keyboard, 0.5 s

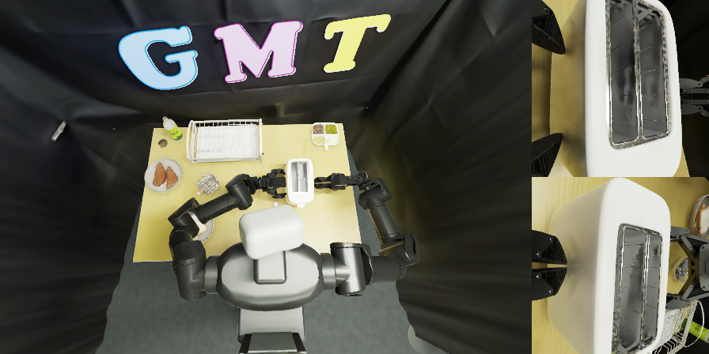R 241 1161 377, -74 66 15, -3 -26 97, 2. L 100 1169 378, 66 72 22, 3 27 -96, 92. Camera 1287, -1 94 34, 100 1 0

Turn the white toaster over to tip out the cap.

R> d1 f24 w2 k10 z16 L> a1 f25 k10 x1
